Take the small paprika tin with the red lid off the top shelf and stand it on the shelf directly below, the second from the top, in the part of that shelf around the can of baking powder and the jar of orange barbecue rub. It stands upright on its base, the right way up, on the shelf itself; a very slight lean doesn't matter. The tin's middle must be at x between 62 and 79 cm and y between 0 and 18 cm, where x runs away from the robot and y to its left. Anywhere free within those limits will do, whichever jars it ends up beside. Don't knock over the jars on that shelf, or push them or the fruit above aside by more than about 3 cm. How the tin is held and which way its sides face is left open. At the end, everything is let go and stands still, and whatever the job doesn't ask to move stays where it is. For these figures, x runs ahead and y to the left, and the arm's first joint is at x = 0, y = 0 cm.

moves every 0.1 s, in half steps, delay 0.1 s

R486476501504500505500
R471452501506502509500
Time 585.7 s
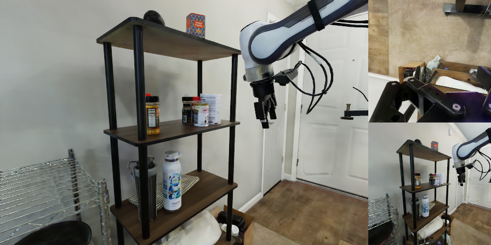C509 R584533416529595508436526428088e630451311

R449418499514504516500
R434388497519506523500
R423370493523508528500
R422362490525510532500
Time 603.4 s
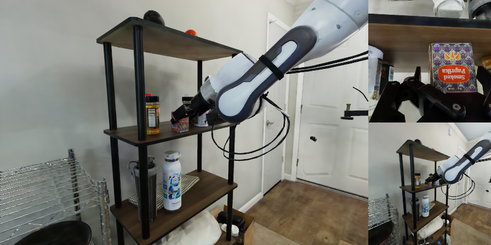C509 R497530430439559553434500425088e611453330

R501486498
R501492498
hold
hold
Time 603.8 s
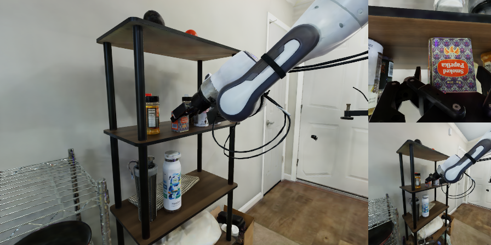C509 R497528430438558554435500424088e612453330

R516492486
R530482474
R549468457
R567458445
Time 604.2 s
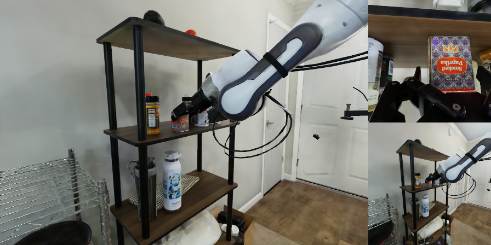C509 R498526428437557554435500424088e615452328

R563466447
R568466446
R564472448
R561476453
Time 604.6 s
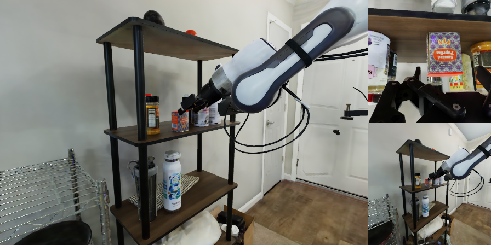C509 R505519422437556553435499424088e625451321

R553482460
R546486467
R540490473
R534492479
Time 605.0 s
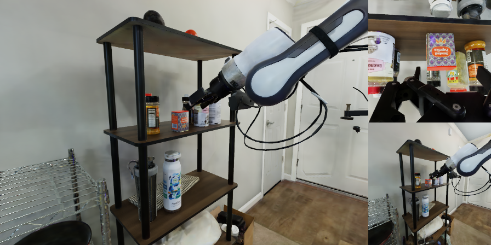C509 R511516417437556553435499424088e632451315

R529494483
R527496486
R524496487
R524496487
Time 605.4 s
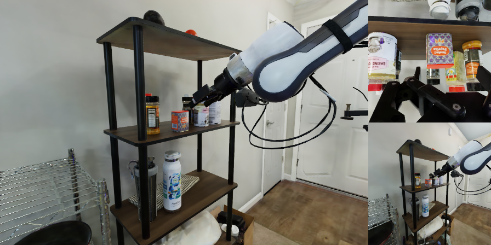C509 R514514414436556553435498424088e636452312

R523496488
R520500491
R516502496
R513506498
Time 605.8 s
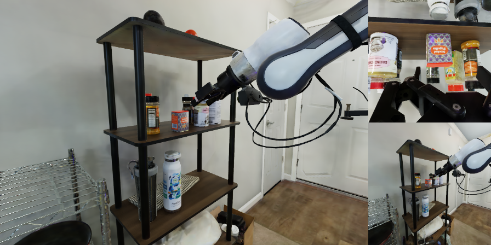C509 R515513413436556553435498424088e638452310

R512506500
R509506501
R509506501
R509504501
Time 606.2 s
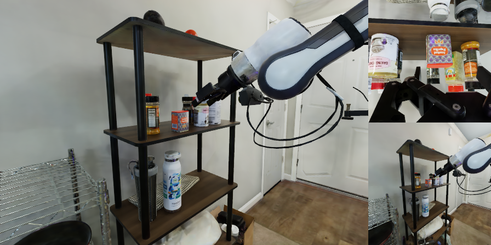C509 R516513413437557553435499424088e639452309

R506502501
hold
hold
hold
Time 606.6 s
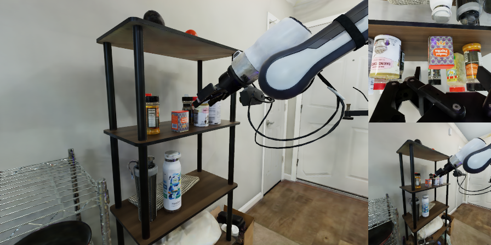C509 R517514413438558553434500424088e639452308

hold
hold
hold
hold
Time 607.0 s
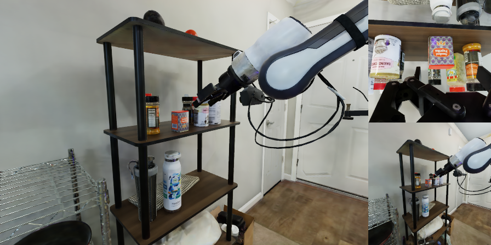C509 R517514413438558553434500424088e639452308

hold
hold
hold
hold
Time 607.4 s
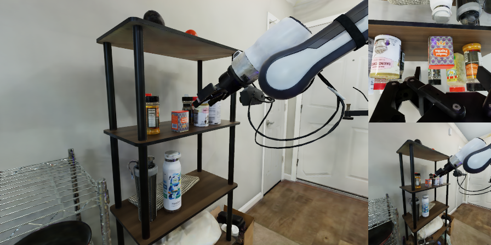C509 R517514413438558553434500424088e639452308

hold
hold
hold
hold
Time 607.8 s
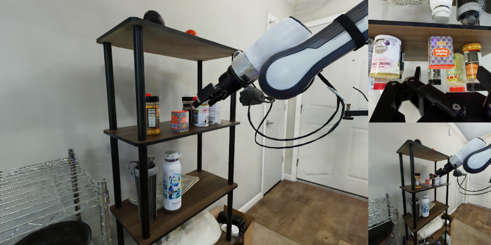C509 R517514413438558553434500424088e639452308

done
